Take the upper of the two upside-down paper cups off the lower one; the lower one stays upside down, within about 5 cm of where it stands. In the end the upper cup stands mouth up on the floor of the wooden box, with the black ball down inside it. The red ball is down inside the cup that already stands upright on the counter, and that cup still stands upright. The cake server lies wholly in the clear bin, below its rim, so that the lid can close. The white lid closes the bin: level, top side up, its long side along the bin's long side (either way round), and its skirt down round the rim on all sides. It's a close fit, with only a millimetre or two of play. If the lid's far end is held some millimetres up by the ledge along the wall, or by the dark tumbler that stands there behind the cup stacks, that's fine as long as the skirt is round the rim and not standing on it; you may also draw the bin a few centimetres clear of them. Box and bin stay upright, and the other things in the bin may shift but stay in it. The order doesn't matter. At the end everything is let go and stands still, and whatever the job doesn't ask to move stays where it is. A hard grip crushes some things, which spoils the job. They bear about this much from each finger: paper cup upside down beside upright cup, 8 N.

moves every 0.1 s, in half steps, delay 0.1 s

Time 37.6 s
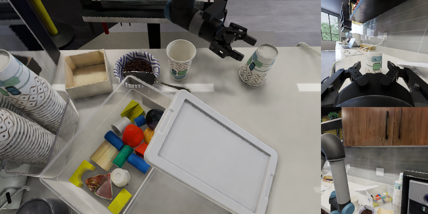C564 R569627352576503435436491424085

R508518499511502493500
R504506498
R503502497
R503498497
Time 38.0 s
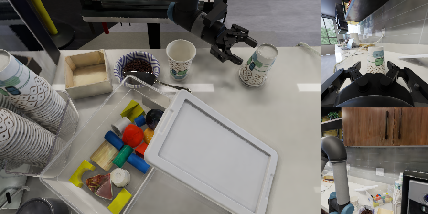C564 R570631352575505434434500425085

R503498497
R503498497
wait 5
R513510482
R543532447
R561544431
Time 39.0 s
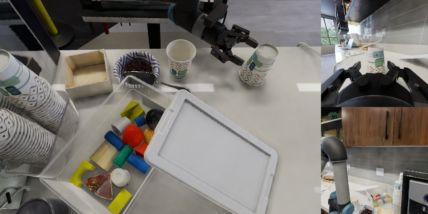C564 R571631351575504434434500425085

R555540439
R542530457
R525518477
R513510488
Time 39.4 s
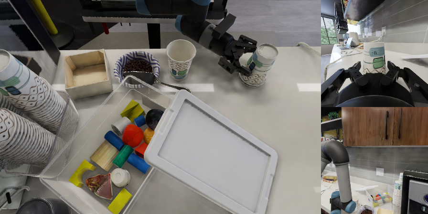C564 R577635344575504434434499425085

R507506495
R503502497
R500502500
hold
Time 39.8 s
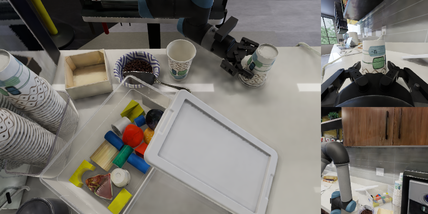C564 R578636343575504434434500425085

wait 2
R499500502500500500494
R499502502500500500494
R499504502500500500494
R500504503
